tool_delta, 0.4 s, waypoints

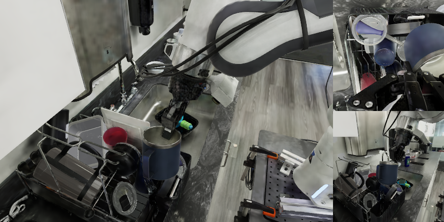R 4 388 387, -28 95 -15, -36 -25 -90, 7. Camera 705, 0 63 77, 100 0 0

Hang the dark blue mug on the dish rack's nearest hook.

R480523487495495502493
